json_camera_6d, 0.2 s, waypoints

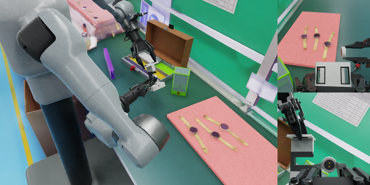R 66 -58 1000, 72 -55 42, 51 1 -86, 29. L 51 -128 1055, 46 88 -12, -82 37 -44, 70. Camera 793, 0 -76 -66
{"right": {"position": [0.066, -0.058, 1.000], "rotation": [-0.468, -0.834, -0.292, 0.510, 0.015, -0.860], "gripper": 0.029}, "left": {"position": [0.051, -0.128, 1.055], "rotation": [0.345, -0.299, -0.890, -0.819, 0.367, -0.441], "gripper": 0.070}}

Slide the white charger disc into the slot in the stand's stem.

{"right": {"position": [0.083, -0.072, 1.016], "rotation": [-0.434, -0.851, -0.294, 0.482, 0.057, -0.875], "gripper": 0.015}, "left": {"position": [0.051, -0.128, 1.055], "rotation": [0.344, -0.298, -0.890, -0.819, 0.368, -0.440], "gripper": 0.055}}
